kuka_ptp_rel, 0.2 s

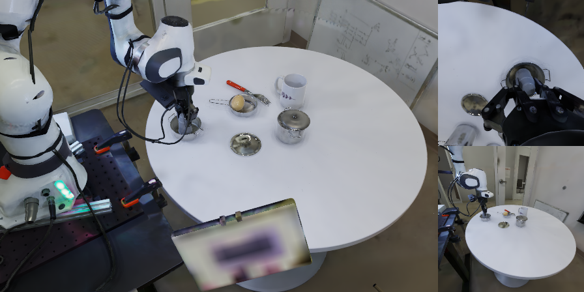R joints 16 29 -2 -147 -2 175 9, 402 105 55, -2 -1 -100, -12 99 -1, 38. Camera 64 -667 862, 34 57 -74, 85 -53 -1

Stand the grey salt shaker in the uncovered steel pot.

PTP_REL {A1 0.00, A2 -0.02, A3 0.00, A4 0.00, A5 -0.01, A6 -0.09, A7 -0.01}
GRIP(0.0)
